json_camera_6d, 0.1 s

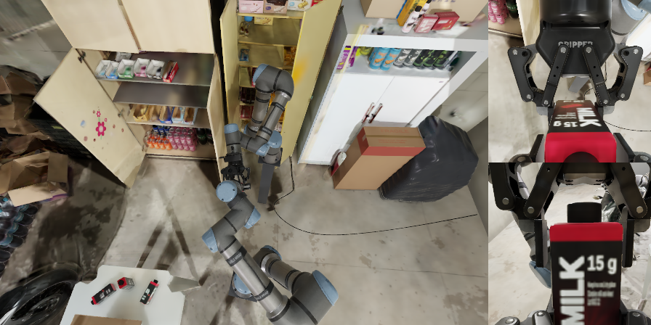R -25 126 1225, 14 99 -7, -98 14 11, 51. L -29 121 1181, 12 6 99, 98 -14 -11, 66. Camera 1725, 0 -49 -87
{"right": {"position": [-0.025, 0.126, 1.225], "rotation": [-0.114, -0.053, -0.992, -0.984, 0.144, 0.105], "gripper": 0.051}, "left": {"position": [-0.029, 0.121, 1.181], "rotation": [-0.136, -0.988, 0.077, 0.984, -0.144, -0.108], "gripper": 0.066}}

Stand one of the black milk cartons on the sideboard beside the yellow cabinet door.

{"right": {"position": [-0.016, 0.122, 1.233], "rotation": [-0.177, -0.046, -0.983, -0.966, 0.201, 0.164], "gripper": 0.011}, "left": {"position": [-0.036, 0.118, 1.141], "rotation": [-0.136, -0.988, 0.076, 0.984, -0.144, -0.107], "gripper": 0.080}}
